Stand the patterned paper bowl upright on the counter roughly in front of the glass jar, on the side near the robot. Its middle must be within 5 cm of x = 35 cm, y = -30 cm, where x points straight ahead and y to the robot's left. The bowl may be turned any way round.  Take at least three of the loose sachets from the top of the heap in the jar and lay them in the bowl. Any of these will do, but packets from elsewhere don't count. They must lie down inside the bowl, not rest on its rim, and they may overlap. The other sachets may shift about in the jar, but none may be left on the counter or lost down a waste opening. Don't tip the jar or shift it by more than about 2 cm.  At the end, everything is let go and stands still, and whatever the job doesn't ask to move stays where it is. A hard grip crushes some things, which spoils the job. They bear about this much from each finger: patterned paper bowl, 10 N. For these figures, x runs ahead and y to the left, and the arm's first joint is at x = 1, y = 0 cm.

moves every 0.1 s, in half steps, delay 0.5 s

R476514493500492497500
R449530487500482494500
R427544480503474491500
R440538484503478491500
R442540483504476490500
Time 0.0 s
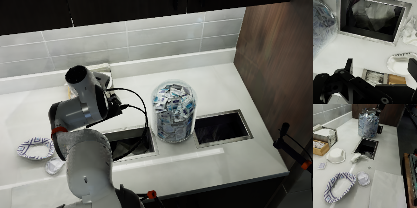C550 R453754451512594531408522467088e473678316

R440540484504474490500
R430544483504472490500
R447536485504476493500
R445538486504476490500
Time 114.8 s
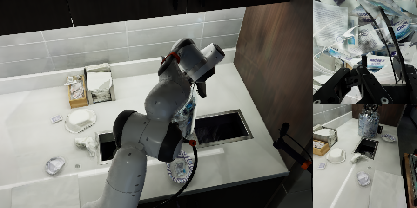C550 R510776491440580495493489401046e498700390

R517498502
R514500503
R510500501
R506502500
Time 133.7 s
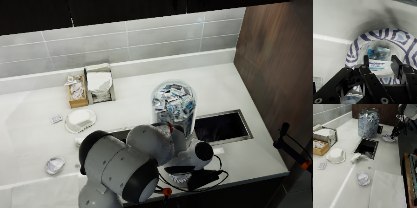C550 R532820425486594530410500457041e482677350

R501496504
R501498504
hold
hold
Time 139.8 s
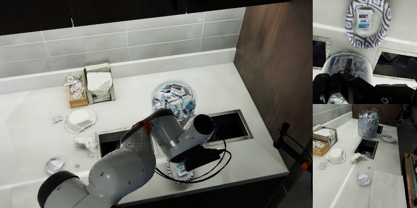C550 R528779425486594531409500458088e464677320

done
